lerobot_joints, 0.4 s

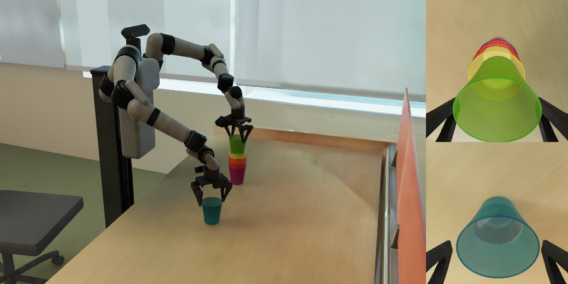R joints -55 55 -69 -78 -29 -26 -57, 435 -306 86, 0 0 -100, 72 70 -1, 89. L joints -67 40 -72 -111 -13 31 -76, 424 51 206, 1 0 -100, -86 51 -1, 76. Camera 941 -1727 863, -31 89 -34, 94 33 0
{"right_j1.pos": -54.9, "right_j2.pos": 55.4, "right_j3.pos": -68.7, "right_j4.pos": -78.4, "right_j5.pos": -28.6, "right_j6.pos": -26.4, "right_j7.pos": -56.6, "right_grip.pos": 99, "left_j1.pos": -67.5, "left_j2.pos": 40.1, "left_j3.pos": -72.1, "left_j4.pos": -110.6, "left_j5.pos": -13.2, "left_j6.pos": 31.2, "left_j7.pos": -76.3, "left_grip.pos": 84}

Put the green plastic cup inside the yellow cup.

{"right_j1.pos": -53.9, "right_j2.pos": 54.7, "right_j3.pos": -68.4, "right_j4.pos": -77.5, "right_j5.pos": -29.6, "right_j6.pos": -25.8, "right_j7.pos": -55.5, "right_grip.pos": 100, "left_j1.pos": -63.9, "left_j2.pos": 38.1, "left_j3.pos": -73.8, "left_j4.pos": -107.9, "left_j5.pos": -15.7, "left_j6.pos": 30.9, "left_j7.pos": -73.3, "left_grip.pos": 71}
